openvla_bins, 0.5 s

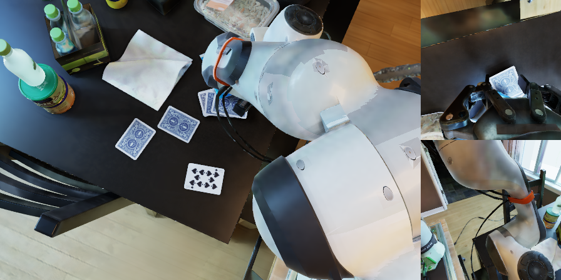R 89 -90 1021, -19 32 93, -60 71 -37, 59. Camera 1018, 0 -21 -98

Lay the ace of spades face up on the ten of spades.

138 129 125 106 100 189 95
